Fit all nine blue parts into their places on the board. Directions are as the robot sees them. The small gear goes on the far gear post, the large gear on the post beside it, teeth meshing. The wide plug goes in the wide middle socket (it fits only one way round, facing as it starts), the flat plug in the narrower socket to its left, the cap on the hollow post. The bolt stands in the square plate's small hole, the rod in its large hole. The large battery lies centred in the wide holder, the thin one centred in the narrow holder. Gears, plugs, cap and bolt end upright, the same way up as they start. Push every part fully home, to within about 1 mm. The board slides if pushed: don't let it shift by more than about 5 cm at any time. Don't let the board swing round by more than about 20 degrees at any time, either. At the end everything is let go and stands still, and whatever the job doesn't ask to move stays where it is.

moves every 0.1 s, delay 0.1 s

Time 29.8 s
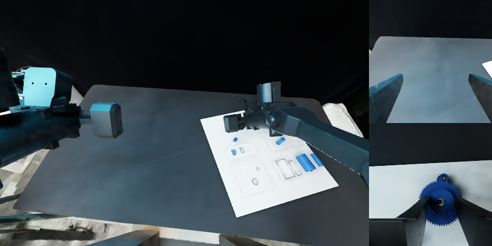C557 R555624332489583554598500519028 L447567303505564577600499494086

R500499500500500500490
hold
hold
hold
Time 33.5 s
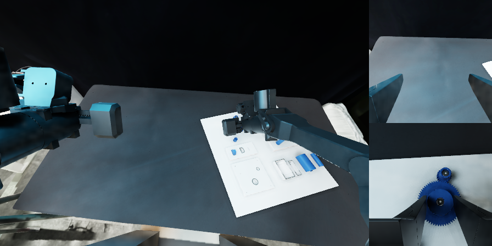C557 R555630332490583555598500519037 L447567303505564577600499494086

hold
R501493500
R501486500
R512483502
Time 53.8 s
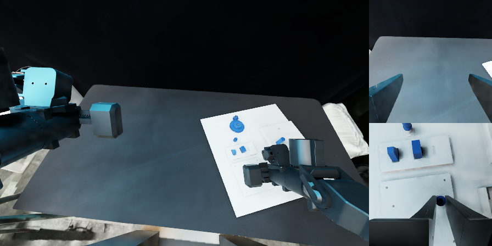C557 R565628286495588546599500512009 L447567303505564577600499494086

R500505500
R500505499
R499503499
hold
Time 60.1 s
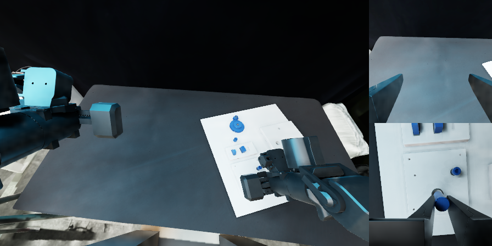C557 R560622275495595530599500517012 L447567303505564577600499494086

R500503499
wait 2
R500502500
R499503500
R499503499
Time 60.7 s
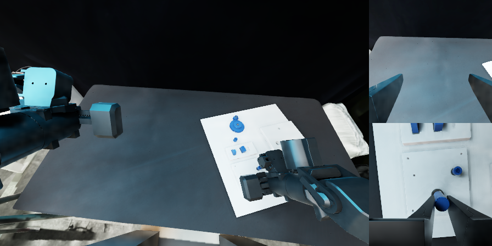C557 R560624275495595530599499516012 L447567303505564577600499494086

R500503498
R499502499
R499502500
R500501501
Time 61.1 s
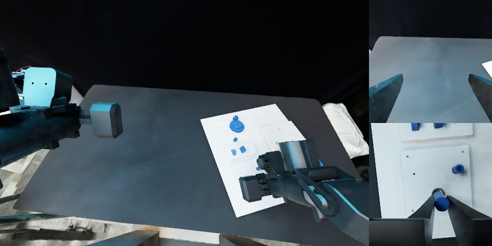C557 R559625274496595530599499516012 L447567303505564577600499494086

R502501501
R501501501
R498501500
R499502500
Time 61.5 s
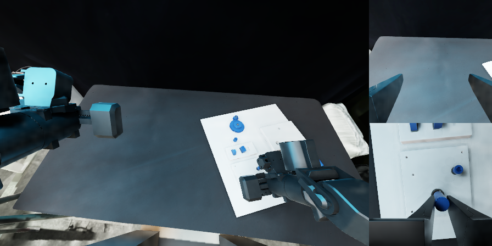C557 R560625274496595531599499516012 L447567303505564577600499494086

R501501501
R501503500
R500504500
R499503500
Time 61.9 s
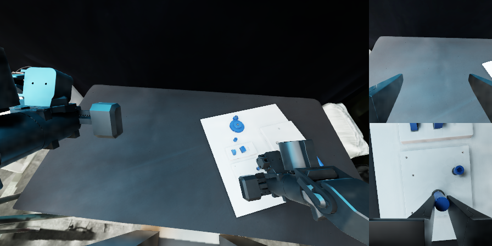C557 R560626275495595530599500516012 L447567303505564577600499494086

R500503499
R500504500
R500503500
hold
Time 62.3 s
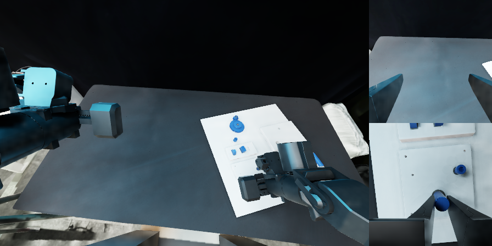C557 R560627275495595530599500516012 L447567303505564577600499494086

hold
hold
R500500500500500500532
R500499499500500500532
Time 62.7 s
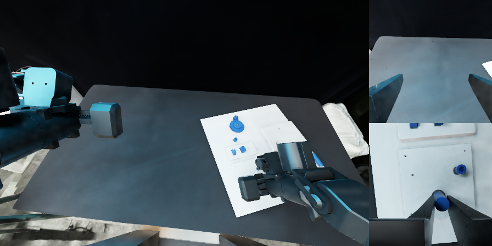C557 R560627275496595530599499516017 L447567303505564577600499494086

R500500500500500500521
hold
R500492500
R500484500
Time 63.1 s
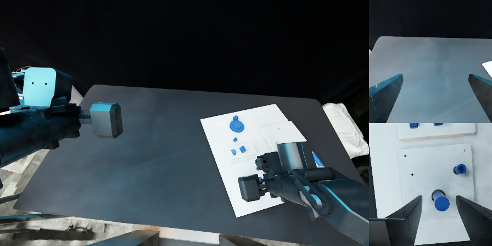C557 R560627275496595530599499516043 L447567303505564577600499494086

R510473503499499500500
R520468505
R534471510497498499500
R543478514496498499500
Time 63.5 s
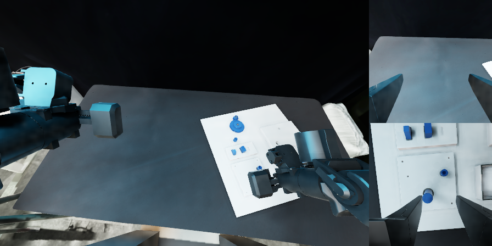C557 R565617276496596529599499517043 L447567303505564577600499494086

R553490517495498498500
R557498518495497498500
R558508518494496498500
R558512519494497499500
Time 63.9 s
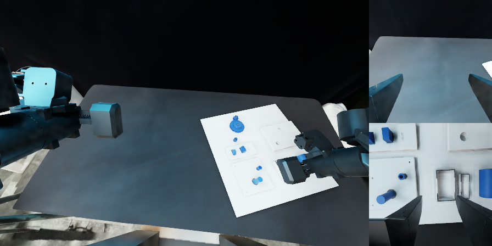C557 R586614283497598521598499520043 L447567303505564577600499494086

R552517517495498499500
R546519515496498499500
R532516511497498499500
R523511507498499499500
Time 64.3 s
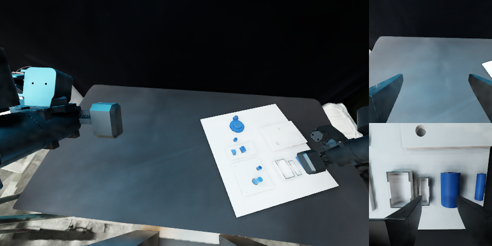C557 R605621289496599514597500523043 L447567303505564577600499494086

R511505504
R504501502
R500500501
hold
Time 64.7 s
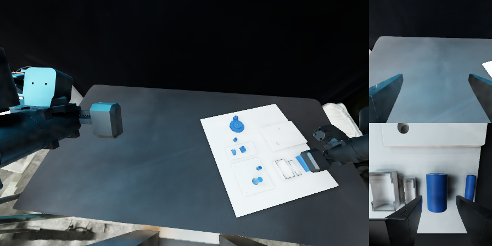C557 R609623291497599513597500524043 L447567303505564577600499494086

hold
hold
R501503499500499500500
R501507498500498500500
R501514498500497500500
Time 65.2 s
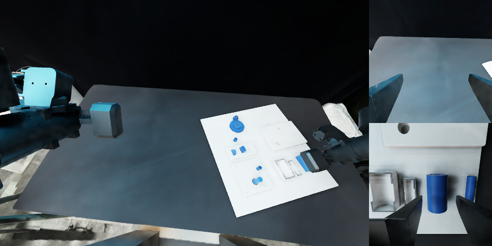C557 R610624290497599513597500525043 L447567303505564577600499494086

R501517499
R500515499
R499512500
R500507500
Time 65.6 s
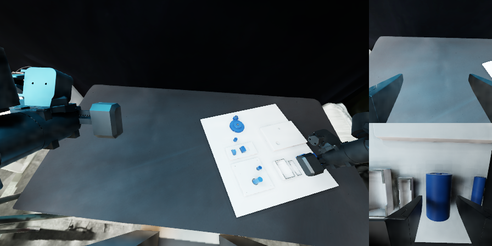C557 R610629290497599513596500527043 L447567303505564577600499494086

R500502500
hold
hold
hold
R500499500500500500479
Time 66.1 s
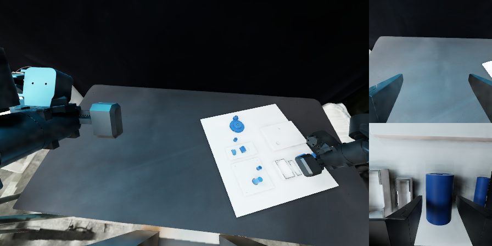C557 R610631290496599513596500527043 L447567303505564577600499494086

R499500500500500500479
R500500500500500500491
R500500501500500500494
R500500501500500500494
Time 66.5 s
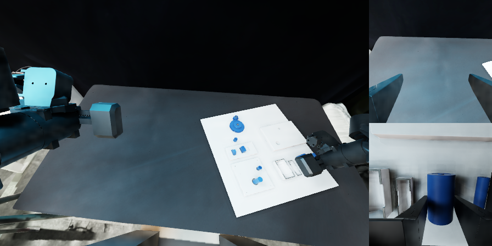C557 R610631290496599513596500527030 L447567303505564577600499494086

R500500500500500500494
R500494499500500500504
R499488500
R489480498
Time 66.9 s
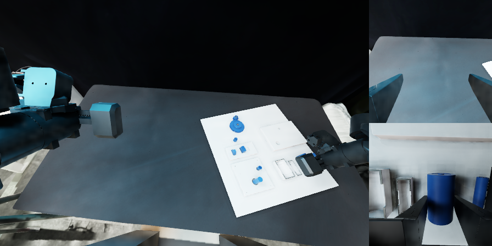C557 R610629290496599513596500527030 L447567303505564577600499494086

R479475496
R465483492500502500500
R457492491
R458503491499502501500
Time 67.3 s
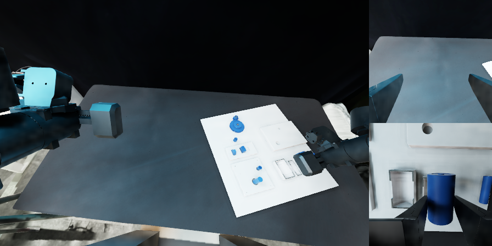C557 R600622288497599513596500527030 L447567303505564577600499494086

R464507493
R479508495
R491506498
R499503499
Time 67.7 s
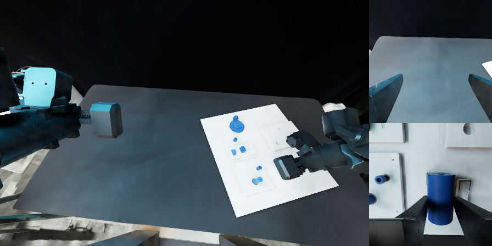C557 R587624285496599512597501525030 L447567303505564577600499494086

hold
hold
hold
R500501501501502500500
R500502500
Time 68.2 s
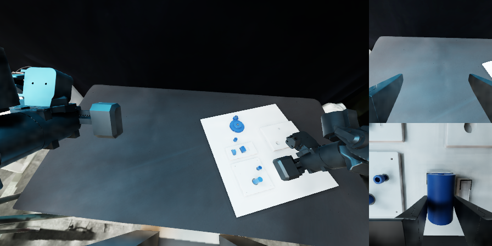C557 R587624285496599513597500525030 L447567303505564577600499494086

R501504500
R501505500
R500504500
R500504500
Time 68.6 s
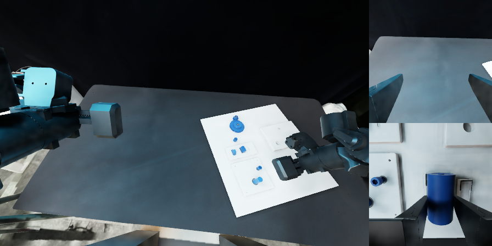C557 R587626285497599514597500523030 L447567303505564577600499494086

R500505499
R500505499
R500505499
R500505499
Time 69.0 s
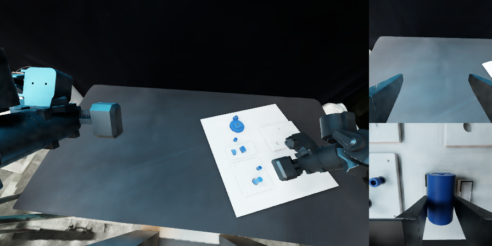C557 R588626285497599514597500523030 L447567303505564577600499494086

R499507499
R499506499
R500506499
R499507499
